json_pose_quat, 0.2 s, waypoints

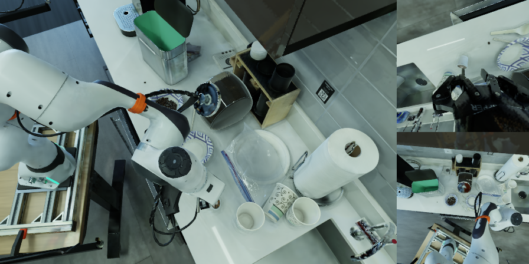R 586 -179 122, 22 6 -97, -13 99 3, 49. Camera 544 -410 988, 3 46 -89, 100 -6 0
{"arm": {"position": [0.586, -0.179, 0.122], "rotation": [0.113, -0.062, 0.991, 0.022], "gripper": 0.049}}

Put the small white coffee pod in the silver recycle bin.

{"arm": {"position": [0.604, -0.192, 0.108], "rotation": [0.109, 0.036, 0.993, 0.002], "gripper": 0.068}}
